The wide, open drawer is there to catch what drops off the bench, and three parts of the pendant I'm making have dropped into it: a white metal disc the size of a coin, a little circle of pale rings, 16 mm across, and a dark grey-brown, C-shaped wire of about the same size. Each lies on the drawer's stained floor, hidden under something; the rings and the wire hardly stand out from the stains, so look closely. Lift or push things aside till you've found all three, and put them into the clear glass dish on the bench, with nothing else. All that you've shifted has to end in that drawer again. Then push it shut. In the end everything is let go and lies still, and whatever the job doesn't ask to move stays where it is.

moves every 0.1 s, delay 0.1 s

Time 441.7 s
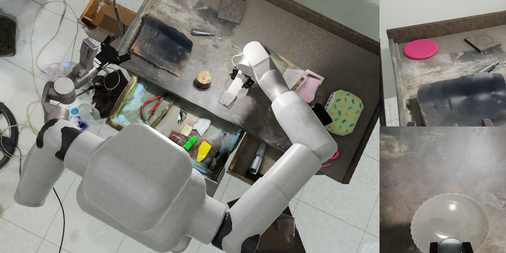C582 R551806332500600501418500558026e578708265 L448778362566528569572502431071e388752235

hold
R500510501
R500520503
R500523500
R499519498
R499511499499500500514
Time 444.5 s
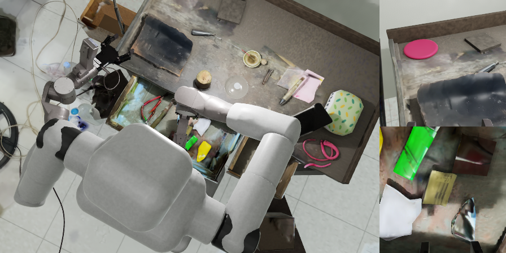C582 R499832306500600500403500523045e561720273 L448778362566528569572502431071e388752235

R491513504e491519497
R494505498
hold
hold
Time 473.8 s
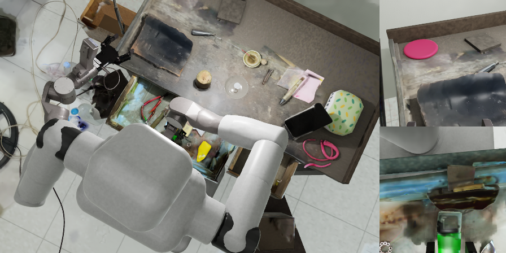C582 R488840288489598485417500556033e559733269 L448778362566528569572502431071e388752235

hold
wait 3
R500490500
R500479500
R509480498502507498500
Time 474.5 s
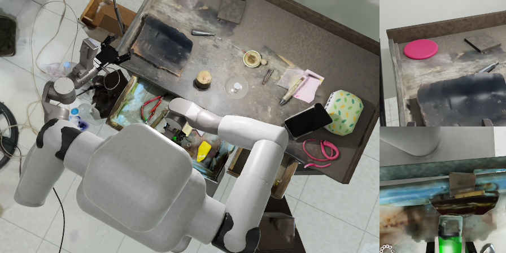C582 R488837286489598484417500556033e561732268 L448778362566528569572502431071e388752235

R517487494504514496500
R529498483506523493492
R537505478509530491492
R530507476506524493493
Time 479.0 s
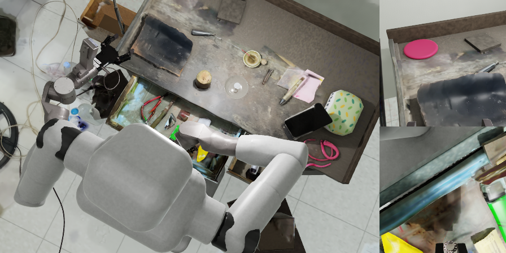C582 R504834278500600500451500587015e574732258 L448778362566528569572502431071e388752235

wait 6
R504491504
R508482509
R515463519
R520448525
R528447536
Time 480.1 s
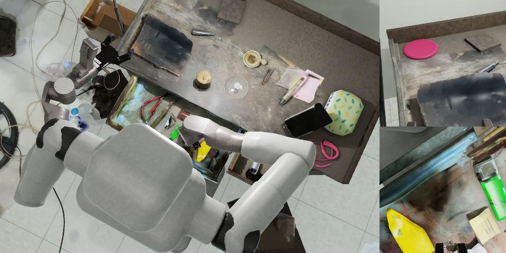C582 R509821283500600498451502587015e578725258 L448778362566528569572502431071e388752235

R533453542
R540470550e513464498
R544484556e507471501
R549493558
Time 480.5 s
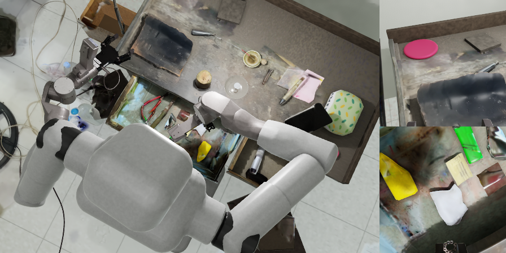C582 R523808301499600499450500587015e583713258 L448778362566528569572502431071e388752235

R548496556
R546497555
R544497554
R533498541
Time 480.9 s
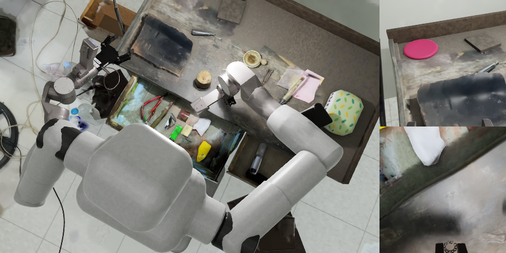C582 R541807323500600500451500587015e582709260 L448778362566528569572502431071e388752235

R522499528e489492512
R509500513e493492508
R506500506
hold
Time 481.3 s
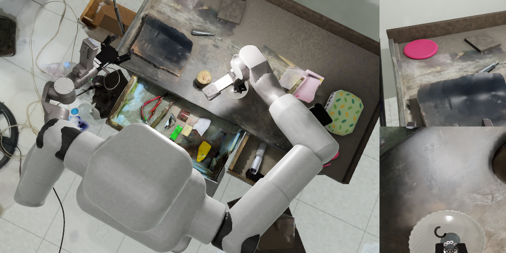C582 R547806330500600500452500588015e579707263 L448778362566528569572502431071e388752235

hold
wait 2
R498511500
R496521500
R497523498
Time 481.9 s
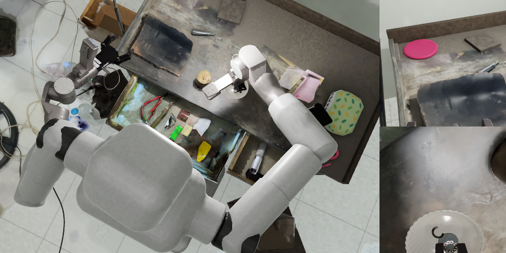C582 R546810331500600501452499588015e578708264 L448778362566528569572502431071e388752235

R499519497
R500511498500500500514
R499506499499500500508
R500502500e497495503
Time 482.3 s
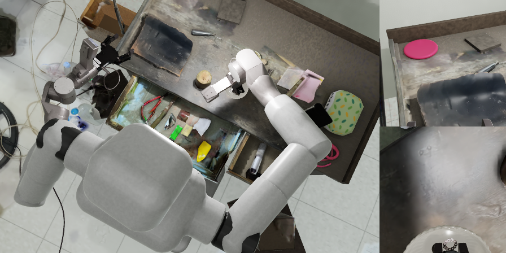C582 R546815330500600500452500587023e577711265 L448778362566528569572502431071e388752235

Re499494503
R502499500
hold
hold
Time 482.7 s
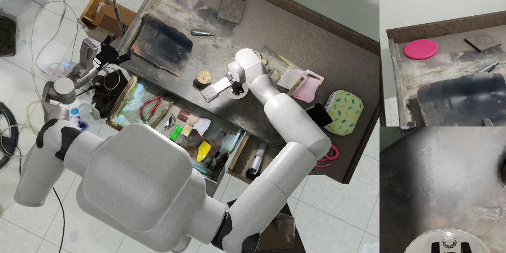C582 R546815330500600500451500587022e576710266 L448778362566528569572502431071e388752235

hold
hold
hold
hold
hold
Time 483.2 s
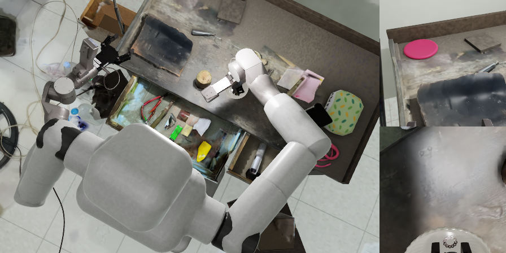C582 R546815330500600500452500587022e577709265 L448778362566528569572502431071e388751234

R500493500 L498504490499500501495
R500486500 L497509481498500502495
R501471501501500500513 L493518461495500504486
R500460502501500500513 L490524446494500505488
R501465503501500500518 L488529437492499506481
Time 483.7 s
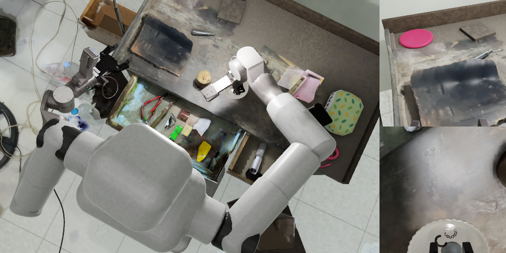C582 R546805329500600499452501587033e578705265 L446784349565534568572502430057e388743225

R501476503501500500512 L488530436491499506487
R501489501500500500507e499484502 L489529436492499506481e495445469
R500496501e497485503 L488529435492499506487e493444476
R502499501 L490530433491501506481
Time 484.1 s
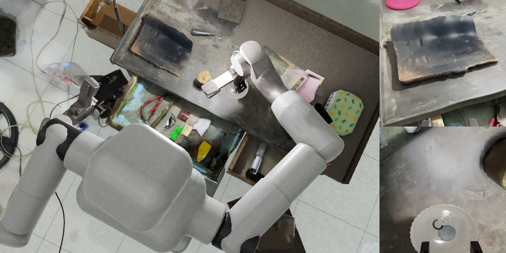C582 R546799330500600500452500588044e579700264 L441795324560546565572502431035e390725211

L488529434491500506487
L487530435492499506481
L487530435492498506486e500462494
Re497490503 L490534441491498505481e493474501
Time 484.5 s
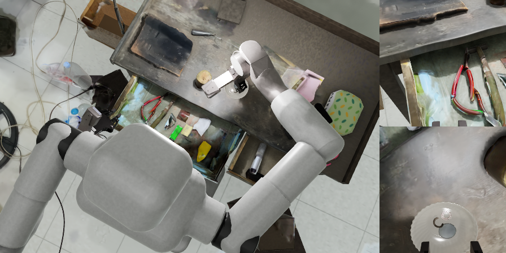C582 R546799330500600500452500587044e579698265 L436806299555557561573502432012e391710205

Re496488503 L495538444491501505487
R503499500 L500548462495500503500
L505557476e492538511
L508546490e486537516
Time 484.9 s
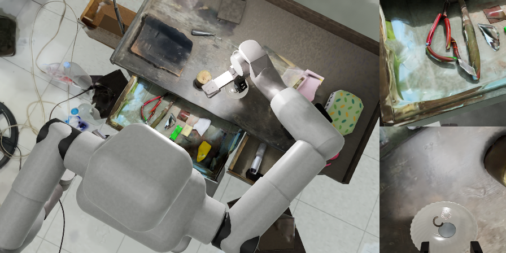C582 R546799330501600500451500587044e578696265 L435825283551564557574501433000e390710205

L509533495
L505516499
Re497493502 L502505501e496505504
Re497494502 Le495500503
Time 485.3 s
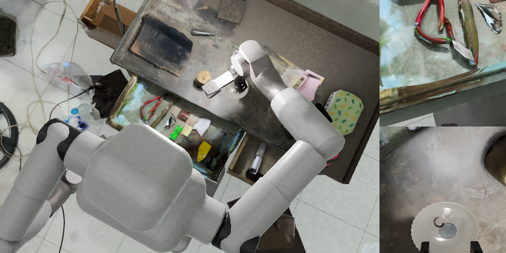C582 R546799330500600500452500588044e578696265 L437833281552564556573500432000e388719209

hold
hold
hold
hold
hold
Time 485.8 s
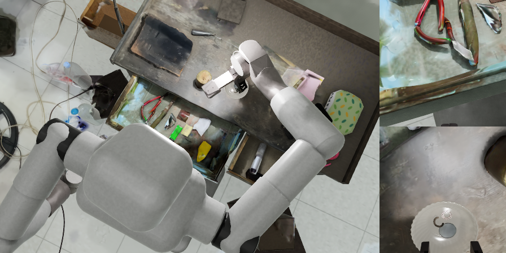C582 R546799330500600500452500587044e577695266 L437833281552564556573500432000e387719209

hold
hold
L503500506
L507500512
L510499519
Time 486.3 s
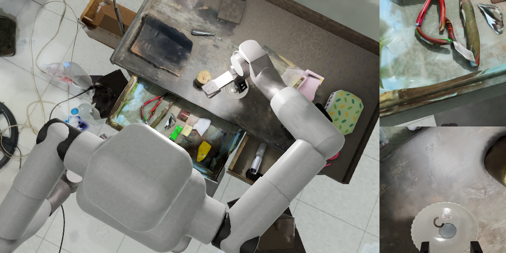C582 R546799330500600500451500587044e577694266 L438833284552565556573500432000e386720211

L512499521e489511512
L517499530e488517516
L523498539
L529493550503501498500
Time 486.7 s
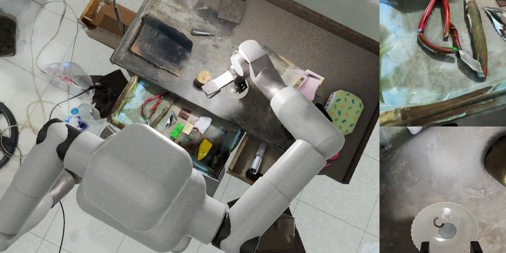C582 R546799330500600500451500587044e577694266 L443835293551567554573499432000e385726215

L530493553503501498500
L530493553503500498500
L530492553503500498500
L529492552503500498500
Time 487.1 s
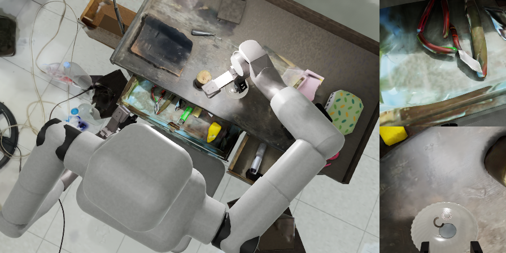C582 R546799330500600500451500587044e577694266 L453835311551566554573500432000e387739221

L529492552503500498500
L525492544
L520493535e505522522
L514495525e503515518
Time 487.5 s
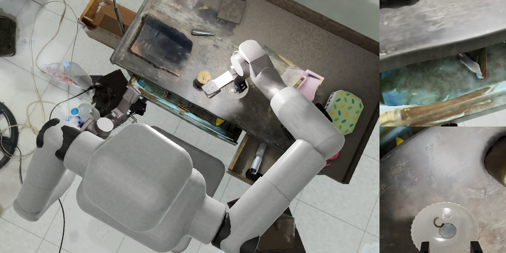C582 R546799330500600500451500587044e577694266 L462834327552565556573500432000e390750229

L512496521
L507496513
L504496507
L502498502
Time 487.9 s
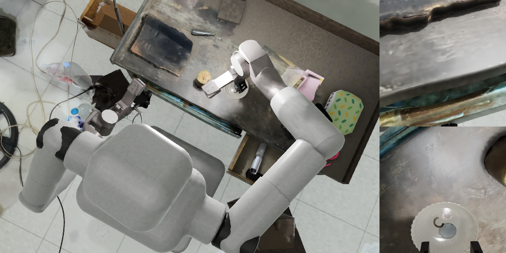C582 R546799330500600500451500587044e577694266 L464834332552565556573500432000e391753233

L501498502
L501498502
L501498502
L502498502
L502498502
L502498503
L503498505
L504498506
L504498506
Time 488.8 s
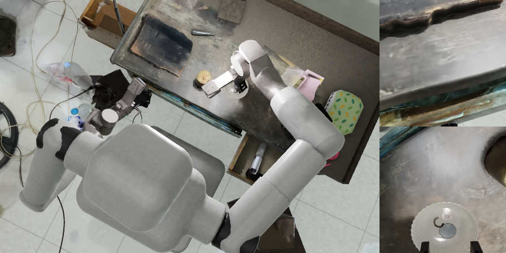C582 R546799330500600500451500587044e577694266 L465834333552564556573500432000e392754234

L504498506
L504498506
L504498506
L504498506
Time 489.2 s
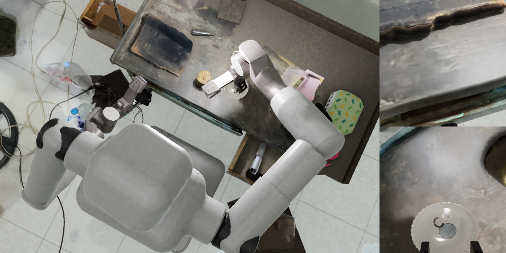C582 R546799330500600500451500587044e577694266 L466834335552564556573500432000e392755235

L504498506
L504498506
L504498506
L504498506
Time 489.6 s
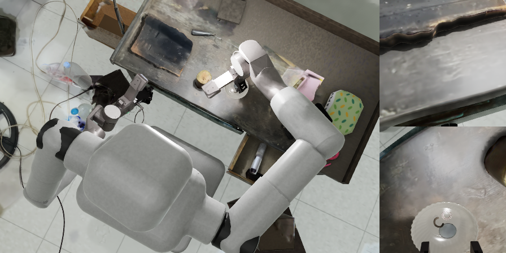C582 R546799330500600500451500587044e577694266 L467834336552564556573500432000e393756236

L504498506
L500500500500500500500
L500500500
hold
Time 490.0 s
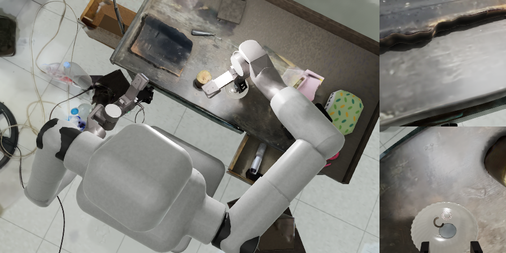C582 R546799330500600500451500587044e577694266 L467834336552565555573500432000e393757236

hold
hold
L496499493
L492499486
L486496476499500501526
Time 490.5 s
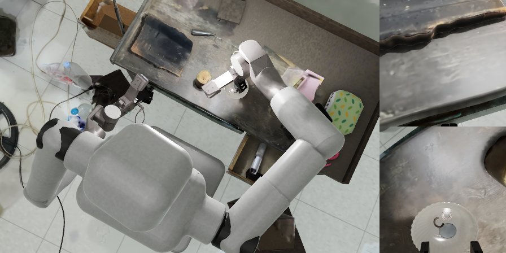C582 R546799330500600500451500587044e577694266 L466833334553564556573500431000e392754234

L482492470499500501526
L483490473499500501539
L485493476499500501524
L491496487499500501513
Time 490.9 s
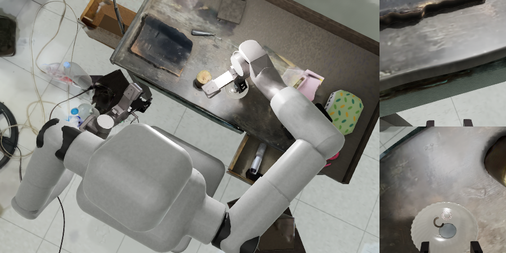C582 R546799330500600500451500587044e577694266 L461829325553564556573500431041e388748228

L495501494
L497501498
L498502498
L498502498
